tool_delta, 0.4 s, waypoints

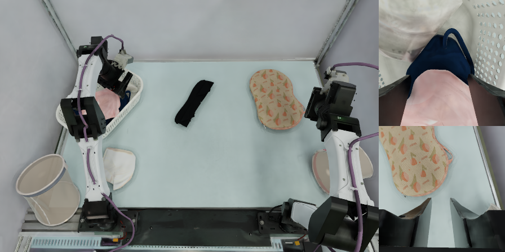R 401 746 499, 21 60 77, 97 0 -26, 28. L -332 866 688, 16 95 27, 83 2 -56, 82. Camera 963, -2 86 51, 100 2 0

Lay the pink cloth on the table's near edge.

R500500500500500500499 L496505503496499501480
